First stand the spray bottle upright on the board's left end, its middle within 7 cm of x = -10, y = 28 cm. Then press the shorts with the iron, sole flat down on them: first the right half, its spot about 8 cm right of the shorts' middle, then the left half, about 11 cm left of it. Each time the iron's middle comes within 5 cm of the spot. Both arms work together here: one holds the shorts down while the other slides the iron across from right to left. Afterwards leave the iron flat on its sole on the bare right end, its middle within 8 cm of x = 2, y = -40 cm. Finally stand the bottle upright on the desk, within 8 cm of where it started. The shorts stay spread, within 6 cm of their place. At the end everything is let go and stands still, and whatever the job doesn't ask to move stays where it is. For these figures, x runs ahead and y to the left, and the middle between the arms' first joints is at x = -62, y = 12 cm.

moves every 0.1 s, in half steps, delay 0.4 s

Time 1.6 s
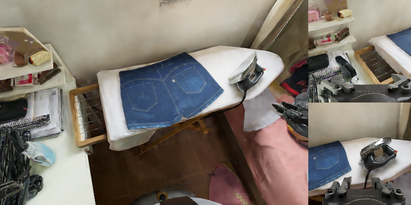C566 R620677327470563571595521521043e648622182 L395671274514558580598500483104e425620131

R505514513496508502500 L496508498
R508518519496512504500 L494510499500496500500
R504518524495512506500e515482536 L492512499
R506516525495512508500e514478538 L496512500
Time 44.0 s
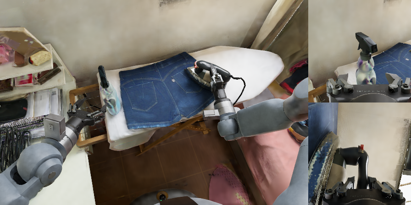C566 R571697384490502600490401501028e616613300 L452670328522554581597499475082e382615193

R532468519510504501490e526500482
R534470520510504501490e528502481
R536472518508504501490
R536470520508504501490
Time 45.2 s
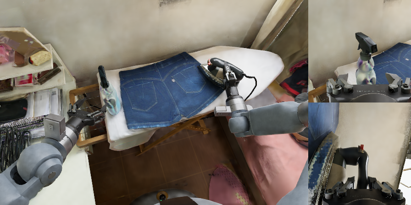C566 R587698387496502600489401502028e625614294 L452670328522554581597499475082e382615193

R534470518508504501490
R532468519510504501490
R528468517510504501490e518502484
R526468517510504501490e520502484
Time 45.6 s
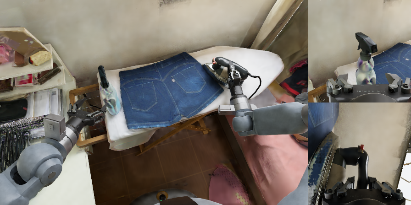C566 R593698388498502600490401501028e627615292 L452670328522554581597499475082e382615193

R527470515508504501490
R524468517508502501490
R517468516508502501490
R519466516510502499490
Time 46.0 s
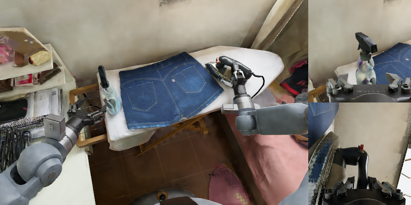C566 R597698389500501600490401501028e629615290 L452670328522554581597499475082e382615193

R519466516510502501490
R521468514510502501490
R519470512508502501490
R519470512508502499490
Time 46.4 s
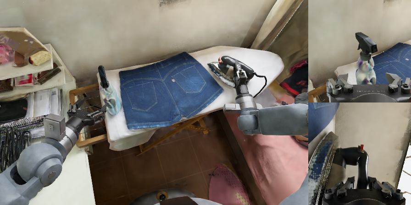C566 R600699390501501600490401501028e630615289 L452670328522554581597499475082e382615193

R519470514508502501490
R519466516508502501490
R519468516508502501490
R519466514510502499490
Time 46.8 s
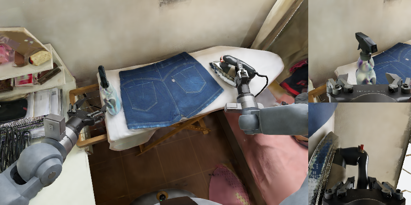C566 R602698390502501600490401501028e631615289 L452670328522554581597499475082e382615193

R519466514510502499490
R519468514510504501490
R521470512508504501490e513502489
R517468514508502501490e513500487
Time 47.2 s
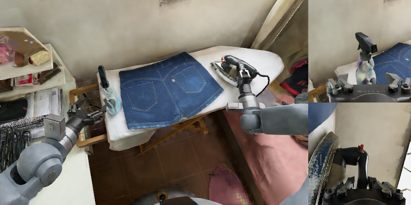C566 R604699391502501600490401502028e631615288 L452670328522554581597499475082e382615193

R513468513510502501490
R509468513510502501490
R507468511508502501490
R507466513508500501490
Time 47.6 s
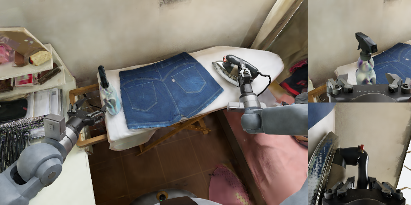C566 R606699391503501600490401501028e632616288 L452670328522554581597499475082e382615193

R507466513508500501490
R505474509508500501490
R506486505
R502492502
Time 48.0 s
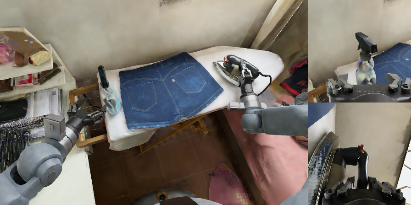C566 R606698392503501600490401501028e632616287 L452670328522554581597499475082e382615193

hold
hold
hold
hold
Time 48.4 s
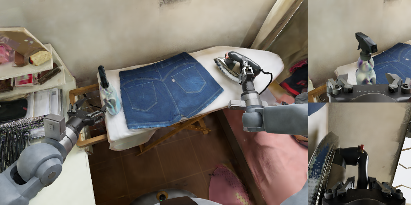C566 R607695393503497600490401498028e633616287 L452670328522554581597499475082e382615193

R510502505 L503506510
R519504510498500502490 L506512521
R527506511496502502490 L501518526
R521504506 L498514516
R517502508 L498514516
R519504510498500502490 L502516522
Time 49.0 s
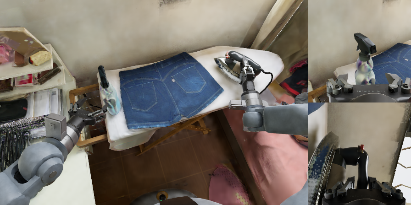C566 R608695393503497600491400497028e633616287 L453670329522553582597500474082e382614195

R523506510 L501518526
R525506511496500502490 L501518526
R521504508 L500516520
R520506506 L500516520
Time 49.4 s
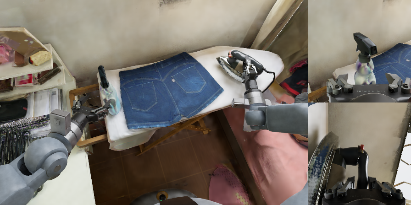C566 R611695395504499600492400499028e633615286 L454673333522553582597500474082e382612202

R515510508 L500516522
R514514505498500500490 L500516522
R510516505 L500516520
R509512507498500502490 L500514518
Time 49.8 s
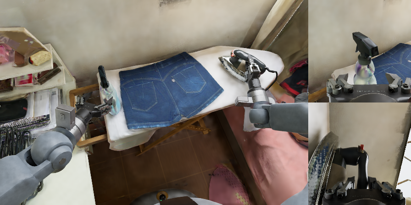C566 R615696396504500600494400501028e634615285 L455675337522553581596500474082e382610209

R510512505 L498512516
R508510505 L498512516
R506510505 L499510514
R502508504 L499510512
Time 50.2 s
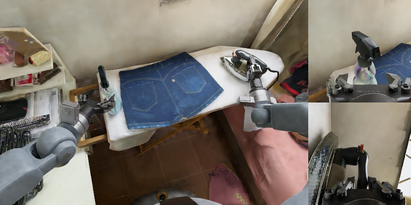C566 R618698397504501600494400501028e634616286 L457678342522554581596499474082e382609216

R500508502 L497508512
R500508502 L499506512
R500508502 L499506512
R502506502 L499506510
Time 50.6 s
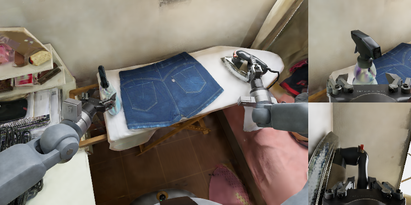C566 R619700398504501600494400502028e633617286 L457680344522554581596500474082e383608219

R502506502 L497504510
R502506502e489498511 L499504510
R500506502e489498511 L499504512
R498508502 L499504512
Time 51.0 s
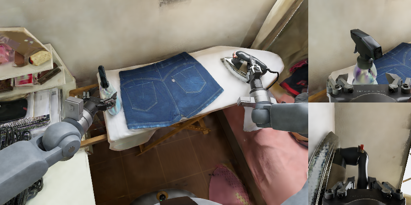C566 R619701398504502600494400502028e633618287 L458681346522554581597499474082e383608222

R500508500 L497504512
R502510498 L499504510
R502512498 L499504510
R502512498 L499504510
